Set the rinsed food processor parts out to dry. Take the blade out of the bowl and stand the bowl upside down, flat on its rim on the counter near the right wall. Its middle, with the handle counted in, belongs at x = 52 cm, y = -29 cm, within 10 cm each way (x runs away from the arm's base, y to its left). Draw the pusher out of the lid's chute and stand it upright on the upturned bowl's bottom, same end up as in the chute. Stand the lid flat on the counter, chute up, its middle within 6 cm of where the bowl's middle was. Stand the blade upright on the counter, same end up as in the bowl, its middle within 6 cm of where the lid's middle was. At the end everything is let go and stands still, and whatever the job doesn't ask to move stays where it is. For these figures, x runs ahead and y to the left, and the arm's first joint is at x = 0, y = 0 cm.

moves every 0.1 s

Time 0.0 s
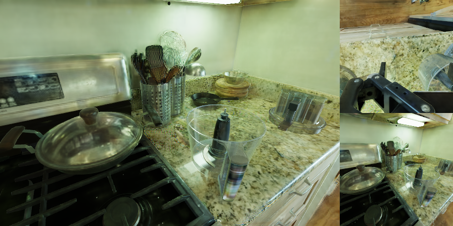C527 R605518334484598490412481456088e659440229

R502507511500508499468
R503513522500515498468
R506524540500526496472
R509532553499534494481
R510538561498540493490
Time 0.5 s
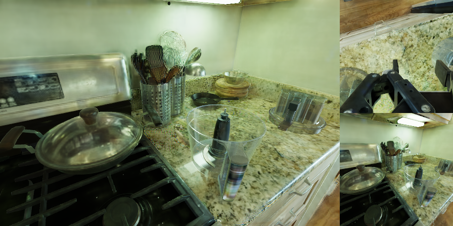C527 R607524344484599495404483479057e654436235

R510540565497542492500
R508539567497543492500
R507536570497544492500
R506536571497544492500
R506536572498544492500
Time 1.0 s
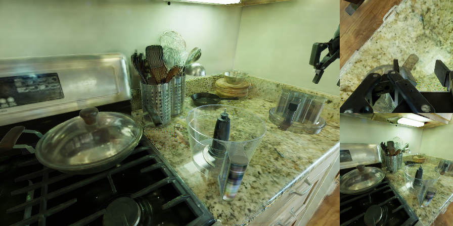C527 R611538365491600499406492533056e641428256

R507536571498542493500
R508535569498540493500
R508529560498534493500
R507524552499528494500
R504514537499518495500
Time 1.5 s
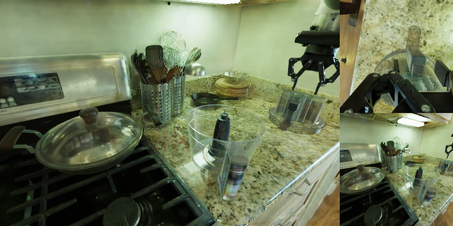C527 R613550383498600499429499571056e634428279

R502506524500510497500
R501500515501505498500
R501496510
R502495508
R502496507
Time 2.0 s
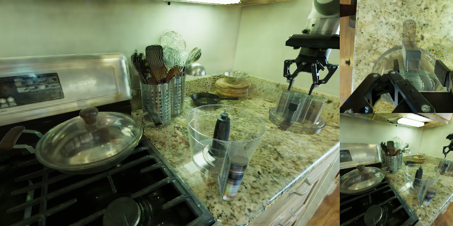C527 R613551387499600499434500575056e632429284

R502497505
R501499503
hold
hold
hold
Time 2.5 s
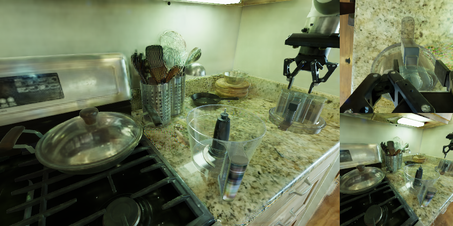C527 R613550388500600500434500575056e632430285

R500517500
R500533500499499500500
R500542500
R500546498
R501542497
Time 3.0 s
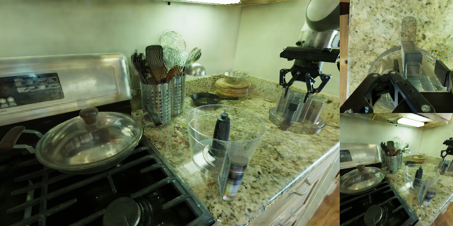C527 R613561389501600499434501575056e631431291

R501536497
R500523496
R500512496
R500504496
R500499496
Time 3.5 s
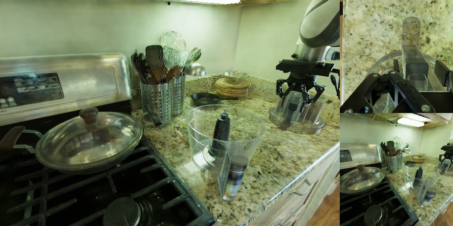C527 R613569389501600498434502575056e630433297

R500499495
R500499495
R500499494
R500498495
R500497496
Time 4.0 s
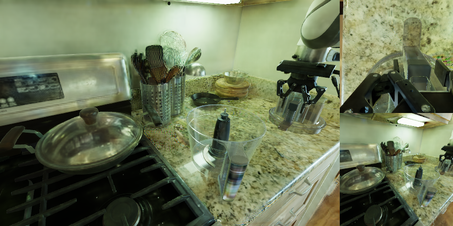C527 R613569389501600499434501575056e630433296

R500497498
R500498499
hold
hold
hold
hold
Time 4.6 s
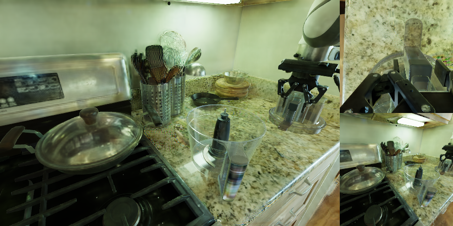C527 R613568388500600499433501575056e630433295

R500501501500500500460
R500501501500500500460
R499501501500500500460
R499501501500500500460
R499501501500500500466
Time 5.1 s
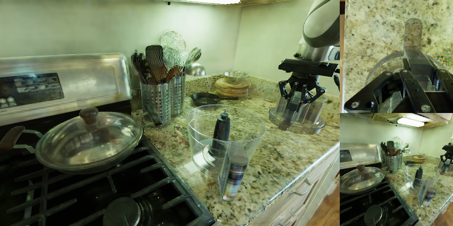C527 R613568388500600500433500575030e630433295

R499501501500500500471
R499501501500500500471
R499501501500500500471
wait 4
R496489500500498500490
R492478499500495500490
R476477496500484500490
R461476493500475500490
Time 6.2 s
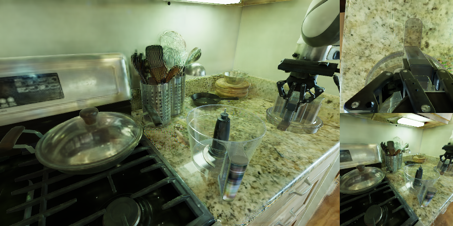C527 R610568387500600500428500569030e629433294

R445477491500465500490
R435478489500458500490
R434480489500457500490
R437481490500457499490
R451484494500464499490
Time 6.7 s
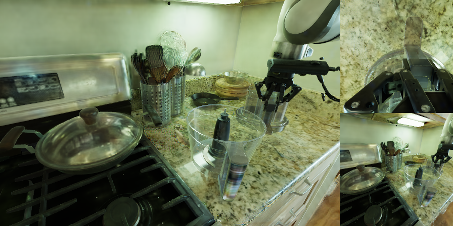C527 R586566381499600500403499525030e625432293

R462487498500471499490
R478495503500480498490
R488502506500487498490
R495505508500492498490
R498506509500495498490
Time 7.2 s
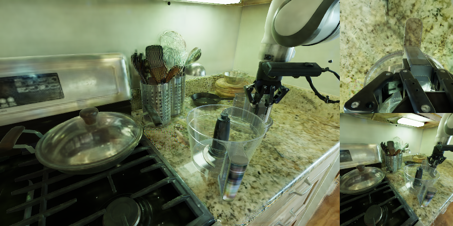C527 R578567379499600498400499504030e623433294

R499504510501497498490
R499502510502498499490
R499500510
R500500510
R500500510
R500500510
R500500510
R500500510
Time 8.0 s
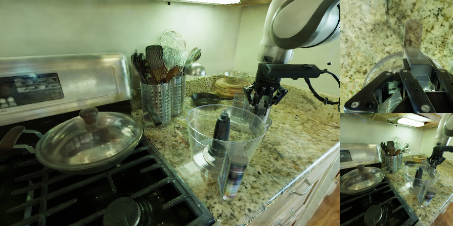C527 R578568379499600499400499503030e622434295

R500500509
R500500507
R501500505
R501500504
R501500502
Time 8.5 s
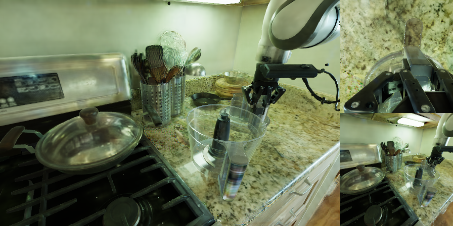C527 R577568381500600500400500502030e622434296

hold
hold
R502500499
R502500499
R502500499499501499527
R502500499499501499527
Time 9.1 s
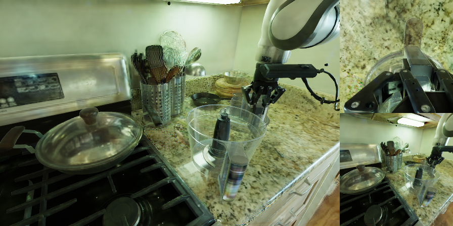C527 R577568382500600500400500501033e622434296

R502500499499501499527
R501500498499501499519
R500499497499500500511
R499499496
R499498496
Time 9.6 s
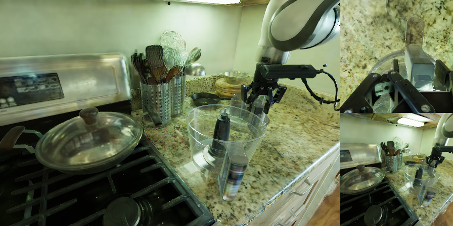C527 R578569382500600500400500502056e622434297

R500498497
R500498497
R500498498
R500498498
R499498499
R499498499
R499479498
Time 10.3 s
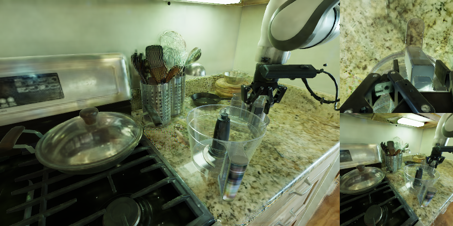C527 R578569382501600499400501502056e622434296

R498461497
R487448488501495501514
R477442479502491501514
R459452462503485502511
R447463450504480502500
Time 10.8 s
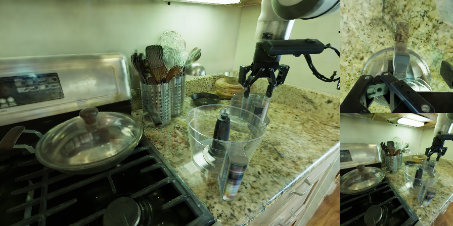C527 R570551377501600502400501493070e624430285

R440474441505476502500
R440481437505475502500
R444483438504475502500
R447483441504476502500
R457485452504479502500
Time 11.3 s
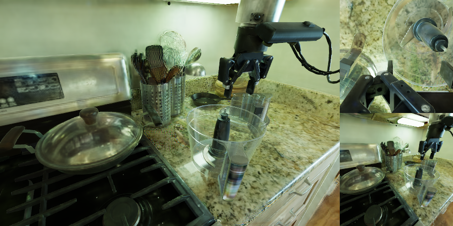C527 R545542355498600507407500463070e625428274

R466488461503483502500
R482494476502489501500
R494499488501494501500
R501502496500497501500
R504504499
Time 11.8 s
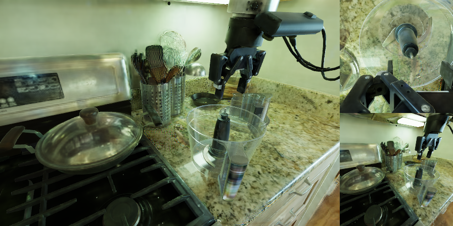C527 R538539347496599509412501453070e625428270

R504504499
R504504499
R503503500
R502501501
hold
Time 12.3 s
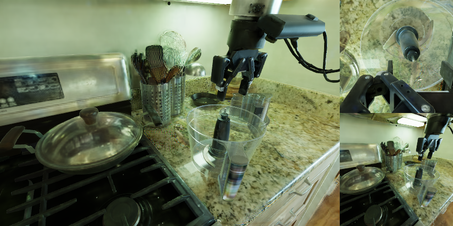C527 R539540347496600508412501452070e626428270

hold
hold
hold
hold
hold
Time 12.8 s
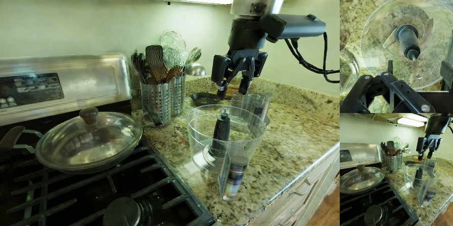C527 R539539347495599509412500452070e626428270

hold
R497520502
R495538504
R494557505
R493569507
R493562508
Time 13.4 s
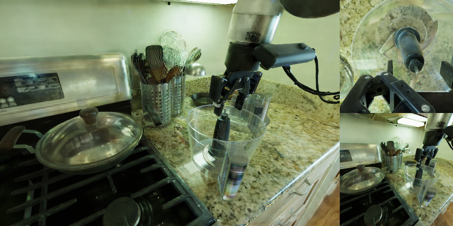C527 R538553347494599509413499451070e622429276

R493551508
R494532508
R495516508
R496506507
R496502507
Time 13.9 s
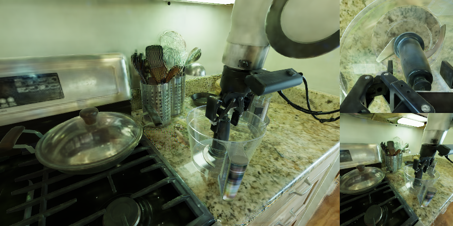C527 R537563348494600508413498451070e617431283

R496501507
R496501506
R496501506
R497502504
R498503502
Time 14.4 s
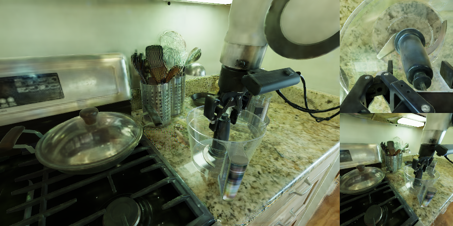C527 R537563349494599510412500452070e617431284

R499502501
hold
hold
R502499499
R503499499
R503499499
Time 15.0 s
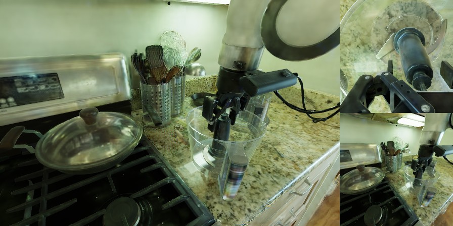C527 R536564350495599509412500452070e616432285

R502499499
R501499499
R501498499
R501498499
hold
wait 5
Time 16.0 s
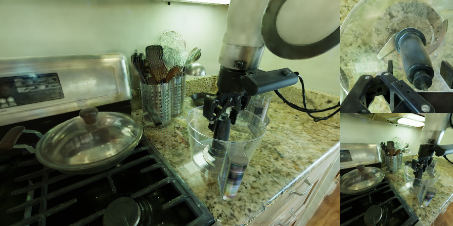C527 R537563350495599509412500452070e616432284

hold
hold
hold
R500501499500499500460
R501501499500499500460
R501501499500499500460
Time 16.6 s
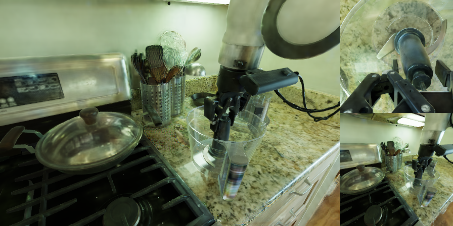C527 R536563349495599509412500452053e616432284

R501501500500500500460
R501501500500500500460
R501501500500500500460
R501501500500500500460
R501501500500500500460
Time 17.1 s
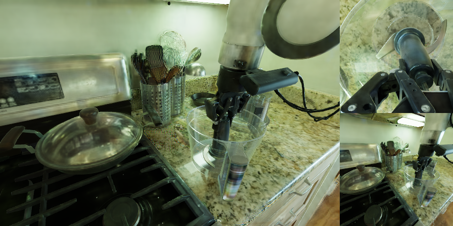C527 R536563349495599509412500452041e617432284

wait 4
R501488500
R501474500
R501459500
R499446499
R497428499
R494415499
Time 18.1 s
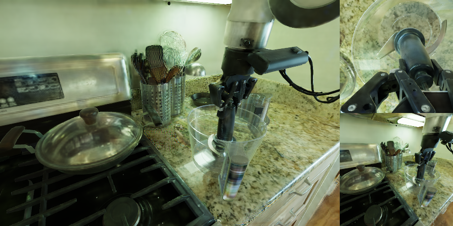C527 R539550350497599510412502452041e622429277

R500409500
R506408501
R527427505
R546447510
R562474513498500503490
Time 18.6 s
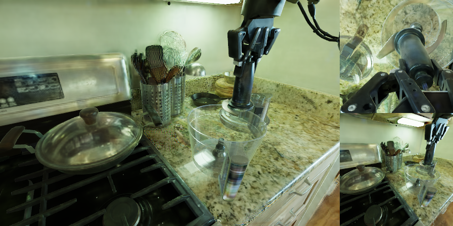C527 R548524352498599511412503452041e632427263

R572494513498500503490
R576507511498500503490
R576511508499500503490
R574512509500500504490
R572512511502500505490
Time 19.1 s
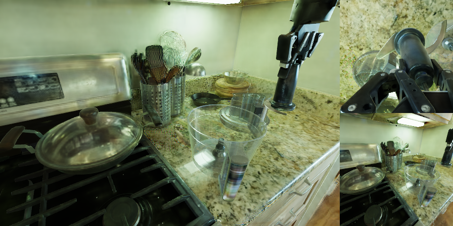C527 R577528357499600507412503452041e639428255

R570518513503500505490
R568525515503499504490
R561538515503499503490
R554548515503499502490
R540559514503499502490
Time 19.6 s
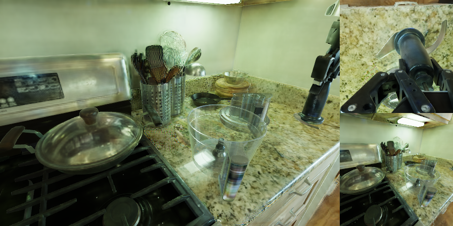C527 R606543361496600507412500452041e643429253

R530566514503499501490
R517561514
R509554514
R503540515
R500530515
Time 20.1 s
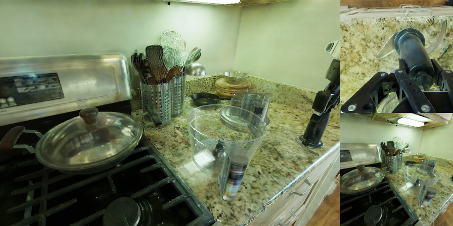C527 R613564360496600507413500451041e639427265

R498520515
R497514514
R496509514
R496506513502501502490
R495503512502501502490
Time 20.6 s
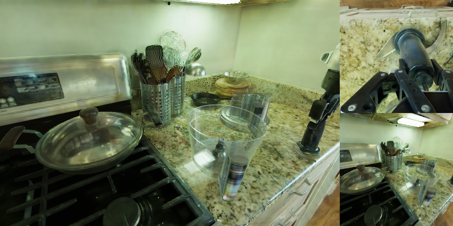C527 R613569361497600507413501451041e637427272

R495500512502501502490
R495500512502501502490
R495500512502501502490
R495500512502501502490
R495500510
R496500508
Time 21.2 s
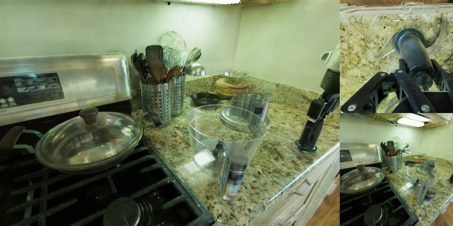C527 R613569363496600509413501452041e637428273

R497500506
R498500504
R499500502
hold
hold
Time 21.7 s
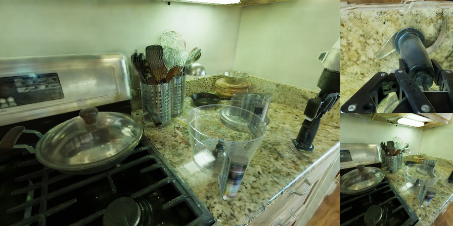C527 R612569364495599509412500452041e636428274

hold
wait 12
R501500499500500500530
R501500499500500500530
R500500499500500500530
R501500499500500500522
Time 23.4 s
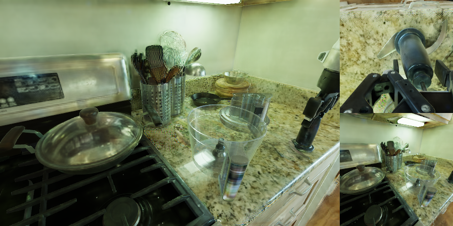C527 R612570364495599509412500452061e636428274

R501500499500500500513
R500500499500500500505
hold
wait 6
R501478498
R502458496
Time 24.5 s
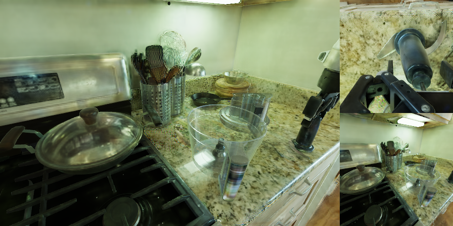C527 R612568364495600509412500452070e637428272

R496434488501502500492
R490417483502504500492
R470424470503508499495
R455439460504512499500
R440465451505515498500
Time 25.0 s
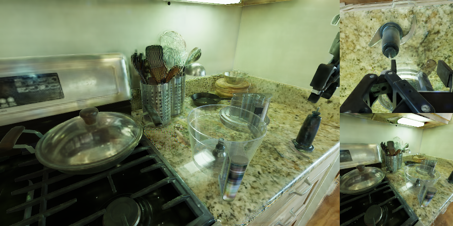C527 R602545356494599511410499457062e644430249

R430486445505517499500
R425499442504518500500
R425503442504519500500
R424502445504519501500
R423501448504520501500
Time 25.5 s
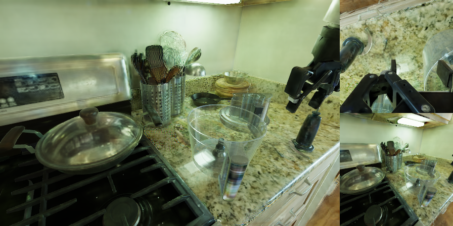C527 R575543335498598518403502476062e644433238

R421501449504520501500
R417499451504519502500
R414500450503519502500
R412502449502519502500
R422503456500517502500
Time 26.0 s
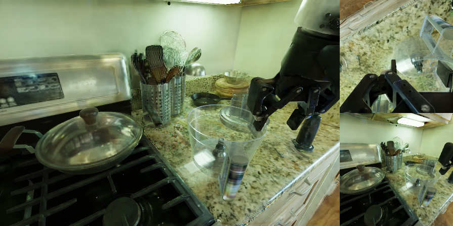C527 R547543315500596527400500498062e638433237

R434503465499515500500
R457501482499510499500
R473500494498507499500
R485500500498504499500
R491499502499503499500
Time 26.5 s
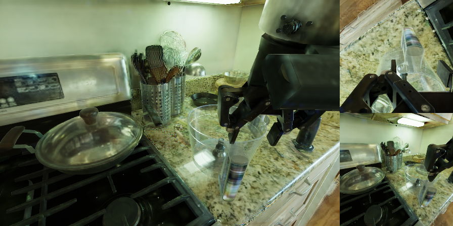C527 R535544308501597526400499507062e631431241

R493499501
R493498500
R494498499
R495499499
R497500500
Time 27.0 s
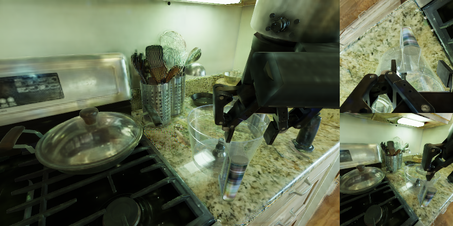C527 R534544308502597526400500508062e630431243

hold
hold
hold
hold
hold
R502516504
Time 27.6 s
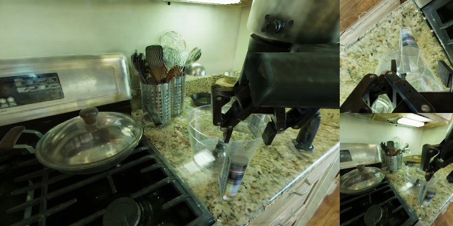C527 R533544308502597526400500509062e628430245

R503532507500501500500
R503546511
R502554512
R500550510
R499543507498500502500
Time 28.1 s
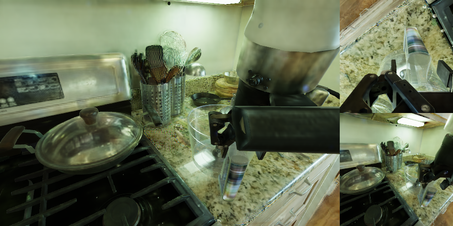C527 R535557313505596527401502510062e622430253

R497529502498500502500
R497518499498500503500
R496509497498500503500
R497504497
R497502498
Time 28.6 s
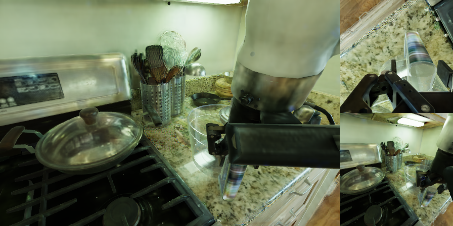C527 R535562313505597525401502511062e619429261

R497502498
R499502498
R501503499
R502503499
R503503499
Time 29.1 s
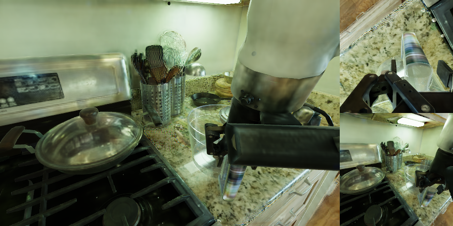C527 R534563313503597525401500510062e619429261

R502502500
hold
hold
hold
hold
R500499500500500500460
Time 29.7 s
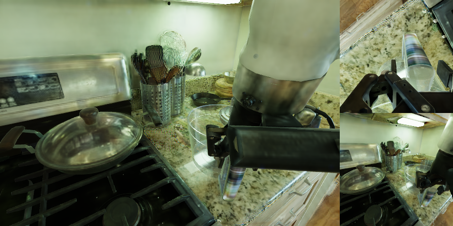C527 R534563313503597525401500510060e619429261

R500499500500500500460
R500499500500500500460
R500499500500500500460
R500499500500500500460
R500499500500500500465
